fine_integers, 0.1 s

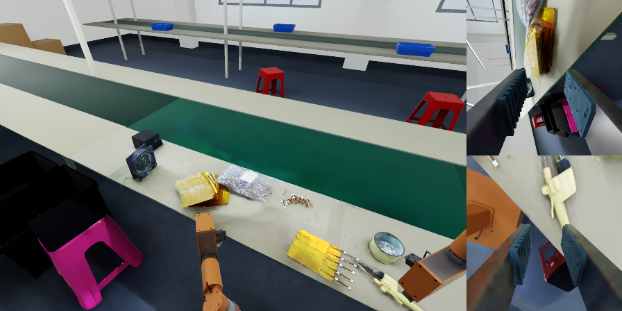R 276 -428 106, 0 0 -100, 36 -93 0, 28. L 469 92 93, 89 19 -41, -41 -8 -91, 34. Base. Camera 57 0 686, 79 0 -61, 0 -100 -1
27635,-42836,10595,-30831,-5799,-8,2848,46922,9171,9322,-16323,13297,-8506,3441,0,0,0

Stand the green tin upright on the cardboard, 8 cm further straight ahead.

27637,-42838,10597,-30831,-5814,-17,2827,46923,9183,9307,-16309,13306,-8521,3400,639,-732,169
